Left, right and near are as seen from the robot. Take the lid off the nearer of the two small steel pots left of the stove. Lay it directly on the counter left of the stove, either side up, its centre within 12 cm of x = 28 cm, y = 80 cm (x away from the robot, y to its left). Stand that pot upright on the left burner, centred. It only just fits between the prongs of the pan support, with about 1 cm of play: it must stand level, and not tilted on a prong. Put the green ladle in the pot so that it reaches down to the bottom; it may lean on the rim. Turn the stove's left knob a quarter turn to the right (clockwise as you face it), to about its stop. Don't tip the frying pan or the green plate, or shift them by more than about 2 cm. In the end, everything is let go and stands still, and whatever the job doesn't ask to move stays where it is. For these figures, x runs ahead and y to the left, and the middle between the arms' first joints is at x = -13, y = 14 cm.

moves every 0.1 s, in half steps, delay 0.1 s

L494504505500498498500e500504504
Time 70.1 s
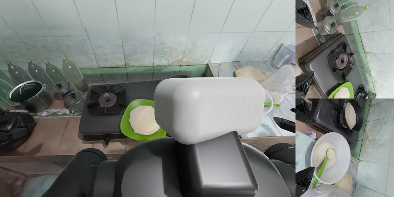C554 R634630329469559574592499539092e621642233 L383633325538559571589498454093e412628226

L482518520504490496500e504514514
L467538544505480491500e507528527
L455560563505472487500e509538545
L451578580504468483500e513546561
L454596596502464482500e517550577
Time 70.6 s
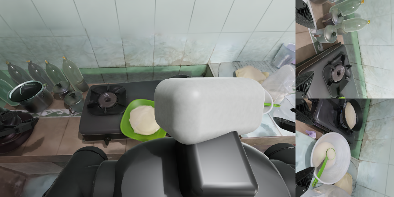C554 R634630329469559574592499539092e621642233 L374642335528555579595494470093e414633233

L462612611498464480500e520550590
L479620623494466483500e522544604
L496624631488468485500e525536612
L517618635483472490500e525524618
L531602633479478496500e525512620
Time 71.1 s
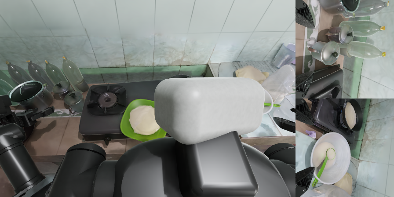C554 R634630329469559574592499539092e621642233 L365672363507558581598482504093e419643256

L542582626478484502500e525502618
L545560614479488506500e527492612
L541538600479490510500e525484602
L536518585481492514500e522478588
L528504567485496514500e518478570
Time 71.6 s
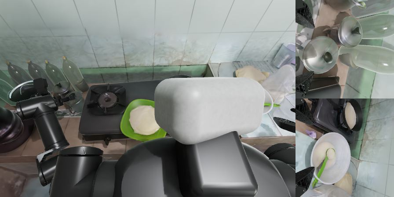C554 R634630329469559574592499539092e621642233 L372689390491573568597491523093e424643283

L519498548489498511500e514482551
L511498527493498509500e509488529
L507498511e503496512
L504502502
hold
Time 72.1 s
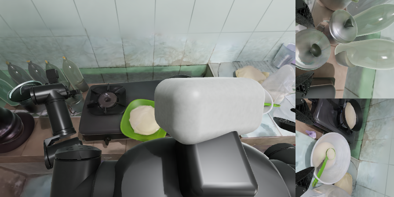C554 R634630329469559574592499539092e621642233 L375689398483576562597501525093e427640293

hold
hold
L502506504500500498467
L501512506500500498467
L499512506500500500472
L501510506500500500488
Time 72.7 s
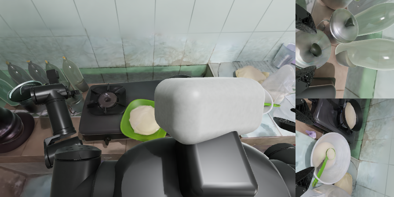C554 R634630329469559574592499539092e621642233 L375691399484577562597500526067e427639294

L501508506
L501508506
L501508506
L501506506
L500506504
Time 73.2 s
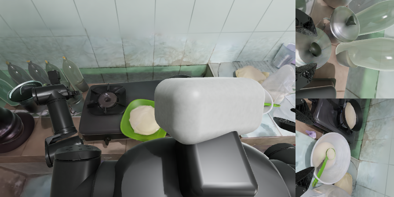C554 R634630329469559574592499539092e621642233 L375693400484577562597500526060e428639294

L498506504
L498506504
L501506506
L501506506
L501506506
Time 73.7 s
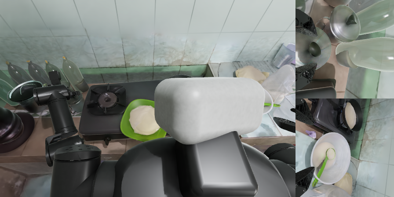C554 R634630329469559574592499539092e621642233 L375695400484577562597500526060e428639295

L498506504
L500506504
L500504504
L500500504502500502460
L498498502502500502460
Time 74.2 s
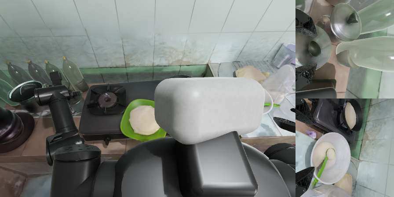C554 R634630329469559574592499539092e621642233 L375697401484577562597500526056e428639295

L500500500500500500460
L498500500500500500466
L498500500500500500466
L498500498500500500466
hold
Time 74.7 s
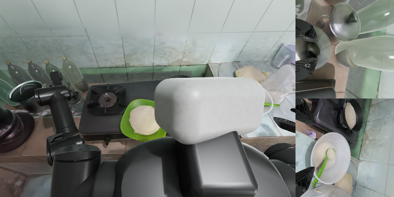C554 R634630329469559574592499539092e621642233 L375696402484576562597500525035e428639295

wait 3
L504480498
L508460495
L489446471
L470444445
L458448430
L460446430
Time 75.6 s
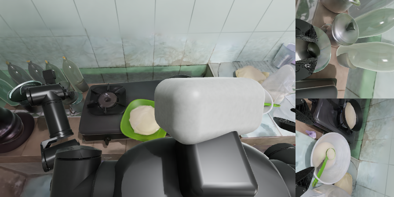C554 R634630329469559574592499539092e621642233 L372687393484577562597500525035e424639290

L460448430
L460448430
L460448430
L460446430
L475468456
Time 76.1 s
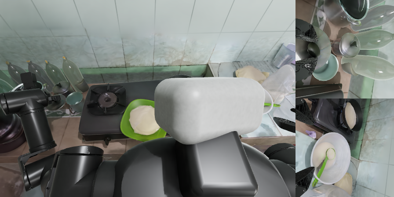C554 R634630329469559574592499539092e621642233 L363674376484577562597499525035e416638278

L490488485
hold
hold
hold
L498508502e502502500
L484532500502498500490e512512497
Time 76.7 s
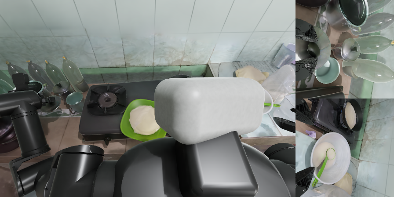C554 R634630329469559574592499539092e621642233 L361671372483576562597500526035e414638274

L469566495504496500490e525526493
L462600482e535534490
L466628470500496498490e543538487
L479644458e549540485
L496652450498500498490e548538483
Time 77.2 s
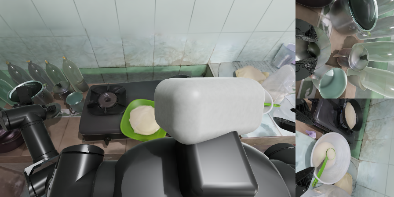C554 R634630329469559574592499539092e621642233 L353692369481574564596501527035e420644272

L510642449496502496490e544532483
L519616454494502497490e535524488
L517572470e523514491
L509528487e509506495
L500504496
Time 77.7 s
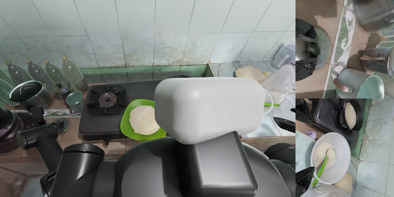C554 R634630329469559574592499539092e621642233 L356719359483577562597500526035e429650269

hold
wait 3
L496502500
L498506500
L498510500
L500508502
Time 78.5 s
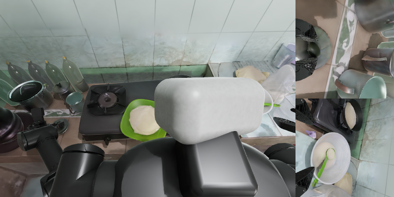C554 R634630329469559574592499539092e621642233 L355720359483577562597501526035e429650269

L500508502
L500506502
L500508502
L500508502
L500508502
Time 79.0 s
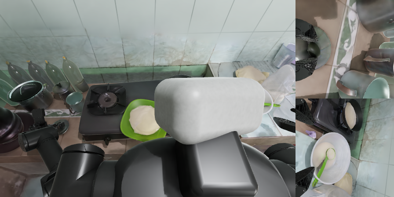C554 R634630329469559574592499539092e621642233 L355722359483577562597501526035e429650269

L500506502
L500502504
hold
hold
hold
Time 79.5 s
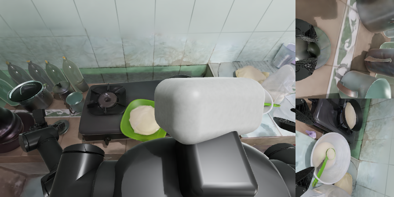C554 R634630329469559574592499539092e621642233 L355723359483576562597501526035e429650270

L500500502502500500522
L500500500502500500522
L500502498500500500519
L502502500500500500508
hold
hold
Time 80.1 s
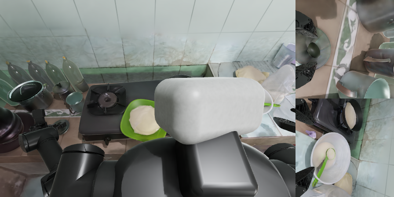C554 R634630329469559574592499539092e621642233 L354722360483576563597501526055e429650270

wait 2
L505476511
L508452521
L517436544500492500482
L525434562500484500482
L532430575504482500486
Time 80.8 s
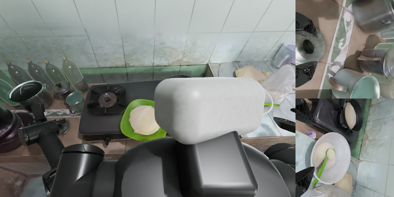C554 R634630329469559574592499539092e621642233 L357714364480577560595501531047e431650273

L532432573504482500494
L532436575502482500500
L535438579502484500500
L537442580504486500500
L535444581504486500500
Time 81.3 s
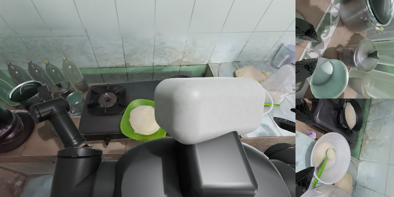C554 R634630329469559574592499539092e621642233 L364700381470577557589501546037e438648289

L524466550502492498500
L512486521
hold
hold
hold
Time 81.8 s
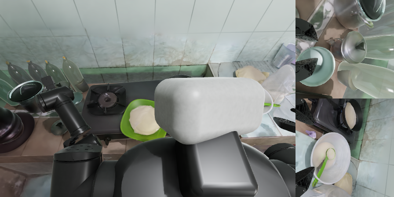C554 R634630329469559574592499539092e621642233 L368694389467576556586500550037e442645298

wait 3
L496510504
L495520507
L495522507
L495520509
L497518508
L497516506
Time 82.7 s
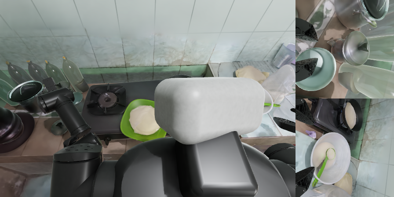C554 R634630329469559574592499539092e621642233 L366699390467576556586500551037e441644298

L497512506
L497510506
L497508506
L496510504
L496510504e487498493
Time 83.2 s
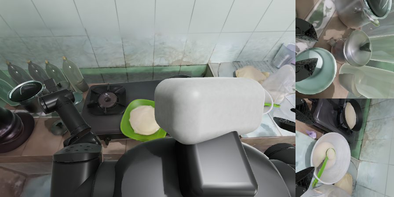C554 R634630329469559574592499539092e621642233 L366702391467576556586500551037e441643299

L496508504500498500500e485498494
L494508501
L500508502
L500508504
L499506506
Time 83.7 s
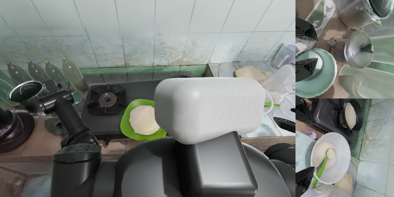C554 R634630329469559574592499539092e621642233 L365704392467577555586500552037e439643298

L499506506
L498506504
L498506504
L498506504
L496506504
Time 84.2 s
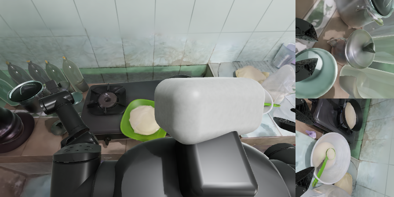C554 R634630329469559574592499539092e621642233 L365706392467577555586500551037e439642299

L496506504e487498495
L498504504e487498495
L498502500498500502463
L500502500498500500463
L502500502500500500473
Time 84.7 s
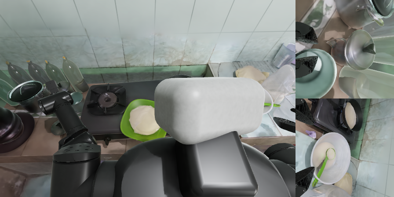C554 R634630329469559574592499539092e621642233 L364707393467577555586500552017e437642298

L502500502500500500493
L500502498500500500494
L500502498500500500495
L500502498500500500495
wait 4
L506482497500506500495
L511462493500512498495
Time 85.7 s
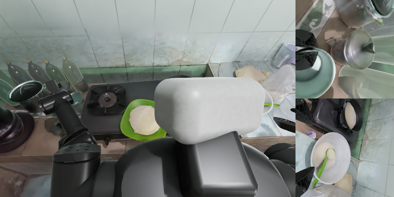C554 R634630329469559574592499539092e621642233 L364706393468577555586500551006e436641298

L506426501500520498495
L500398514502526500495
L494384519504528500495
L496390517504530498495
L496390517502530500495
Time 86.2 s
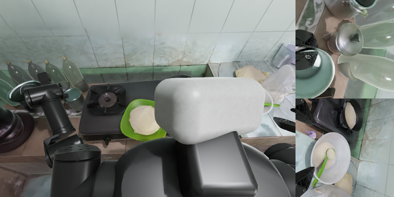C554 R634630329469559574592499539092e621642233 L367689393483578560595495532005e426637295

L496388517502530500495
L498390516502530498495
L493394513502528498495
L495394513502528500495
L497394512502528500495
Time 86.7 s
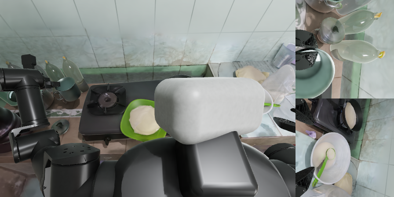C554 R634630329469559574592499539092e621642233 L368663396503578563599491506005e411622294

L495434509502516500495
L492474505
L502496504
L505492506
L505490506
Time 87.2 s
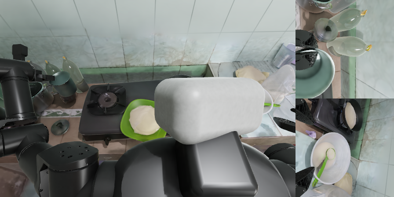C554 R634630329469559574592499539092e621642233 L367654397509578562600491497005e406613295

L504490504
L502492504
L500496502
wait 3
L527500507500510500495e502504502
L595498524500532504495e512520503
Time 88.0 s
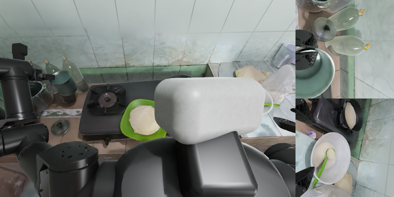C554 R634630329469559574592499539092e621642233 L369652398511577563599491495005e406613295

L681502532503558506495e523538504
L748510519500578504495e530550503
L758518487496582504495e532552502
L725518465496572502495e530544499
L647516464498548500495e520530496
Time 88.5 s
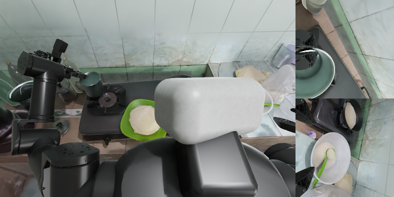C554 R634630329469559574592499539092e621642233 L419653400541578547581492442005e411621296

L556508482498518502495e508514497
L508504495
hold
hold
hold
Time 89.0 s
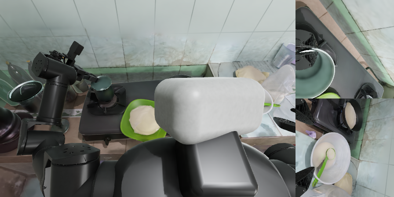C554 R634630329469559574592499539092e621642233 L431654396547579540572492431005e414625295

L502508500
L504516498500500498495
L504520496
L502512498
L502510500
L500512500e491496491
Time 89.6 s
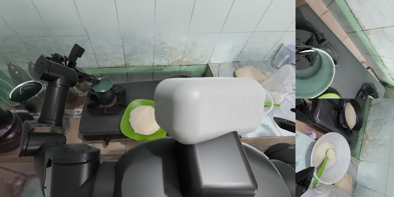C554 R634630329469559574592499539092e621642233 L432657396548578540572492431005e414626294

L500514498e491496491
L496514498
L500512500
L500512500
L498512498
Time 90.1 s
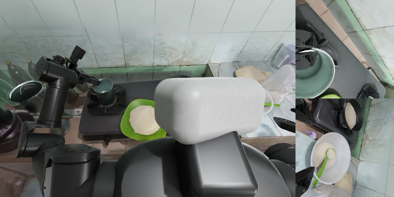C554 R634630329469559574592499539092e621642233 L432660396548578540572492431005e414627293

L498512500
L498510500
L500510500
L500508500
L500510500
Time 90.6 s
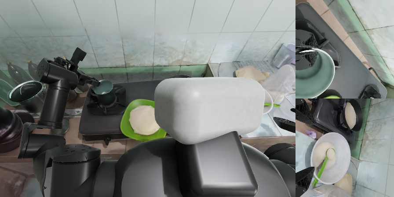C554 R634630329469559574592499539092e621642233 L432662396548578540572492431005e414627293

L498510500
L500510500
L500508500
L500508500
L498508500
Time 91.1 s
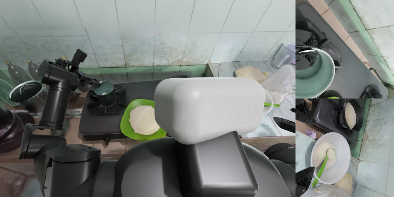C554 R634630329469559574592499539092e621642233 L432664396548578540572492431005e414628293

L500506498
L500502498
hold
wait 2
L500502500500500500530
L500502500500500500530
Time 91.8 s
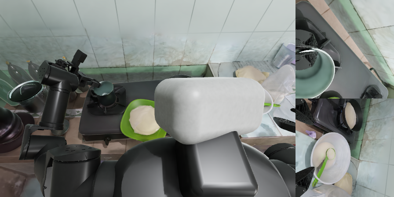C554 R634630329469559574592499539092e621642233 L432665396548578540572492431007e415629292

L500502500500500500525
L500500500500500500510
hold
hold
hold
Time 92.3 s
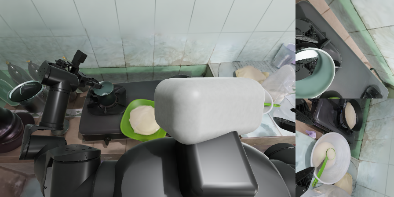C554 R634630329469559574592499539092e621642233 L432665396548578540572492431034e414629291

hold
L489464493
L480426484
L475414453512500497500
L479426422519500492500
L477440402521498490500
L477438400521498490500
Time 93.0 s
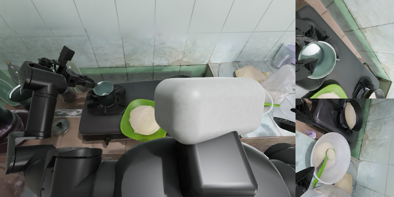C554 R634630329469559574592499539092e621642233 L429649384552572546571494430034e409628282

L477438400521498488500e496526394
L477436402521498488500e505524399
L479464442512496497500
L490490483
hold
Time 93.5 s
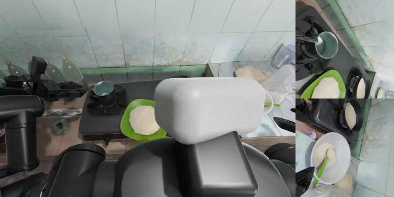C554 R634630329469559574592499539092e621642233 L425636364557560556571499430034e409634261

hold
hold
L502508498e503504494
L507528493500502498500e510512483
L516554484500506496500e520522466
L523580475499506494500e528528447
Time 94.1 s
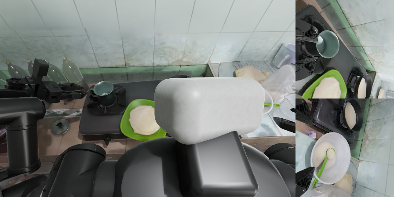C554 R634630329469559574592499539092e621642233 L426641363558560556570499428034e411637256

L526596465501504492500e536530428
L529604453503502490500e544526409
L530604440505498487500e551520396
L524598429506492485500e557508383
L513586418508484483500e563494376
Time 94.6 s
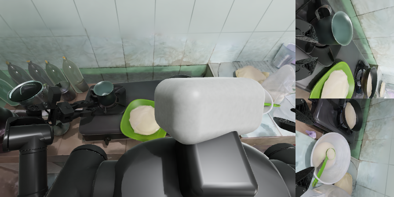C554 R634630329469559574592499539092e621642233 L433662354563552558569498427034e421641238

L500570411508476485500e566478374
L484552407509470487500e567462378
L469534405509468489500e566448386
L455520404509464493500e563438396
L443508406508462497500e561432411
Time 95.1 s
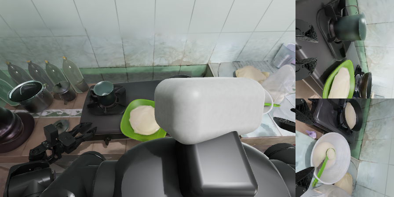C554 R634630329469559574592499539092e621642233 L431674333552537577584496445034e437634209

L442498412506464501500e554434426
L445492424504470504500e544440445
L457490440502478502500e532454462
L472494463500486502500e518472480
L488498485e507488491
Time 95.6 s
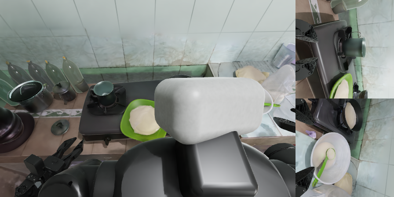C554 R634630329469559574592499539092e621642233 L418673315530533590595500469034e448621193

hold
hold
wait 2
R500502502500498498500e504496502
R505504509496494496500e518488502
R510508519491488493500e539472506
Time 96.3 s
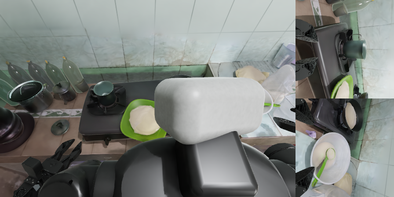C554 R634630329469560574592498540092e623641233 L417673314528533590595500470034e449619192

R513514531487482487500e555458510
R514522537482478484500e566444515
R515526543480474482500e573432522
R517532546478470482500e574420530
R517538548474470481500e573410542
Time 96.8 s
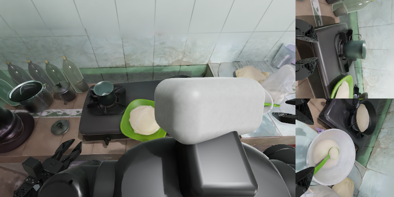C554 R637634338465573559582493557092e637628237 L417672314528533590595500470034e449619192

R520542550472472479500e570402553
R517544548472472479500e561396560
R519548546472474479500e548396567
R521548544473476477500e536400574
R523546540475478479500e523406576
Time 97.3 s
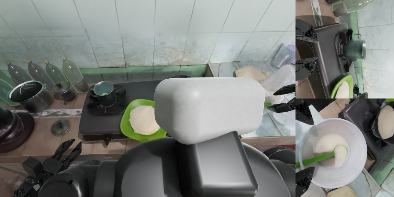C554 R642644352469590531563495577092e652603252 L417672314528533590595500470034e449619192

R522540536478482480500e513414577
R524536534480486480500e502424574
R521528530484488482500e495438567
R519522524488490485500e492454555
R512516521491492491500e492466541
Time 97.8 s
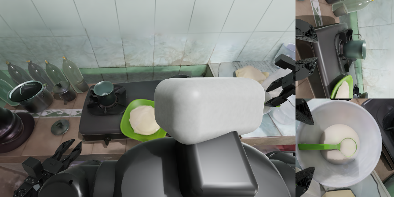C554 R647652361482598512551499586092e655584269 L417672314528533590595500470034e449619192

R509508513495496494500e495476527
R507502505e497490508
hold
hold
hold
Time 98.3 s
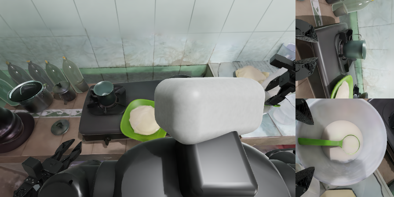C554 R649653363485599508549500587092e654579274 L417672314528533590595500470034e449619192

hold
R498510498500500500460
R500518496500500500460
R499520492498500500460
R499520490498502500470
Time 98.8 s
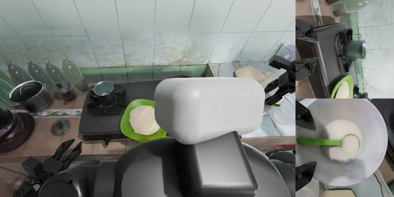C554 R648655363486599509549499587064e654580274 L417672314528533590595500470034e449619192

R499518492500502500485
R499518492500502500493
R499516492
R499514494
R499512494
